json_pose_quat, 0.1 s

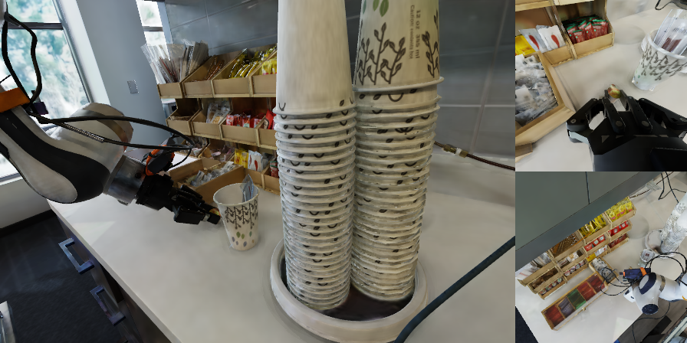R 494 -68 25, 63 -44 -64, -57 -82 -1, 32. Camera 209 -508 331, 66 65 -38, 66 -74 -11
{"arm": {"position": [0.494, -0.068, 0.025], "rotation": [0.125, 0.862, -0.274, 0.408], "gripper": 0.032}}

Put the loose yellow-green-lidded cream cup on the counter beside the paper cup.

{"arm": {"position": [0.491, -0.066, 0.021], "rotation": [0.126, 0.864, -0.274, 0.403], "gripper": 0.056}}
